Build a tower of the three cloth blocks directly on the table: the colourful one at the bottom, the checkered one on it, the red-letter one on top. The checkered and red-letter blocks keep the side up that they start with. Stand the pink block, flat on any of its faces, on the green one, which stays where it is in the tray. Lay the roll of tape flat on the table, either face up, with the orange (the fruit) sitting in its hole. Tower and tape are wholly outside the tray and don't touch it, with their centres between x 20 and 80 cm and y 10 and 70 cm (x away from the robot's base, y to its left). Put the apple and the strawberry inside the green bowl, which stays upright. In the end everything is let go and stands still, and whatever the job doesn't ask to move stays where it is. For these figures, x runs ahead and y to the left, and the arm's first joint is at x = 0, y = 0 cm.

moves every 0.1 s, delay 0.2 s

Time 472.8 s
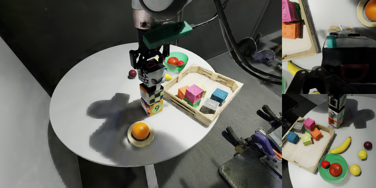C547 R504585354501600499412501453081e597472295

R497508503
R496505503
R496504503
R497504503
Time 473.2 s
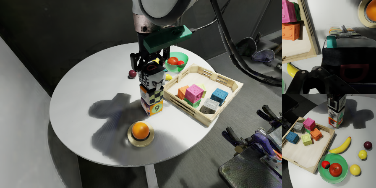C547 R504586353501600499412501453081e597473295

R498503502
R499502502
hold
hold
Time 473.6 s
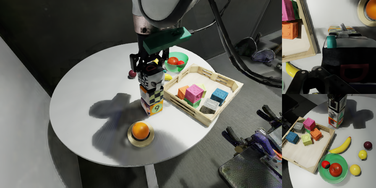C547 R503588354500600500412500453081e596473295

hold
R500499501500500500514
R500499501500500500508
R500499501500500500508
